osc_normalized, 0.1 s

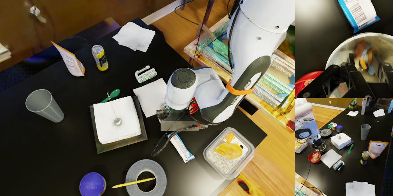R 455 -53 27, -1 1 -100, 75 -66 -2, 34. Camera 733 93 825, -31 -33 -89, -74 67 0

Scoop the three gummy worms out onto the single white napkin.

[-0.001, 0.001, -0.011, 0.000, 0.000, 0.000, 0.23]
